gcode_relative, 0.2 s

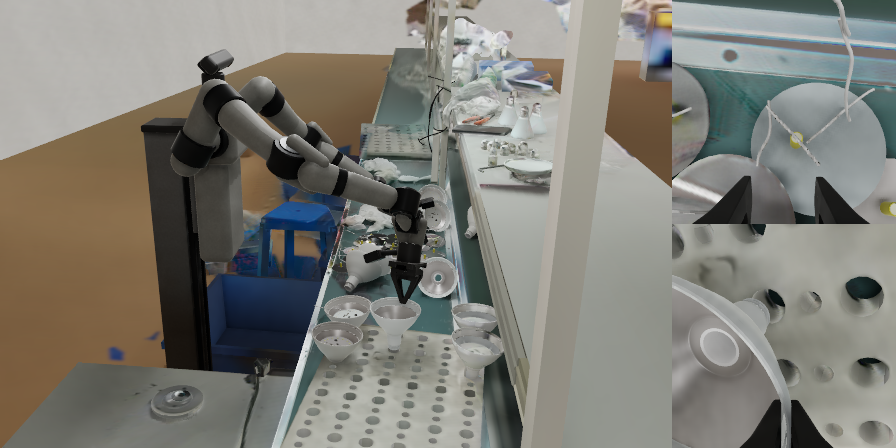R 497 -273 151, -8 -31 -95, 33 89 -32, 4. L 564 387 51, 67 6 -74, 9 -100 0, 27. Camera 482 -1755 879, -9 93 -34, 100 10 0

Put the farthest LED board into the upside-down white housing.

T1 G91 G1 X-0.4 Y0.0 Z-4.1 A0.3 B-0.1 C0.1 S0.0
T2 G91 G1 X6.1 Y1.9 Z-7.5 A-0.6 B0.0 C0.6 S27.3
